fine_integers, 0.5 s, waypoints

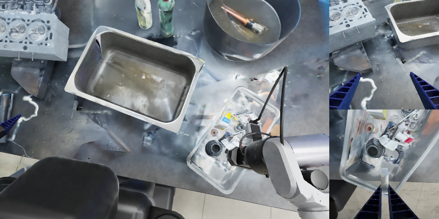R 205 -396 189, -4 11 -99, -3 -99 -11, 14. L 251 420 217, 77 -30 -57, -37 -93 -2, 103. Camera 182 -169 874, 24 6 -97, 17 -98 -2
20523,-39576,18869,-30291,431,708,1407,25055,42015,21680,25962,-5136,13684,10340

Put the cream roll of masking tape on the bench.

15513,-56252,21358,-31018,5062,-5,812,25055,42015,21680,25962,-5136,13684,10340
